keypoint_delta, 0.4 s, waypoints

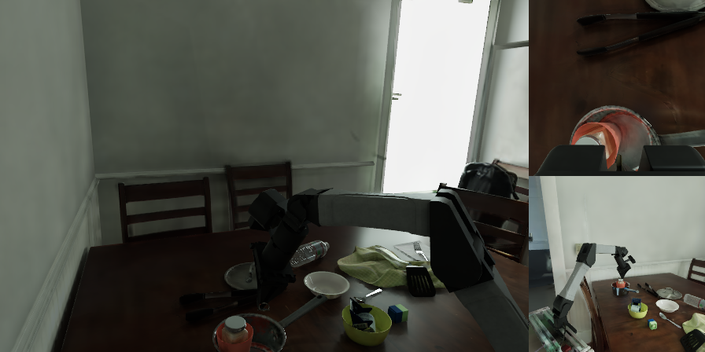R 6 421 658, -37 87 34, 91 25 34, 5. Camera 572, 1 22 98, 100 -3 0

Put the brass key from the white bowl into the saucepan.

R493541504519512491512508488
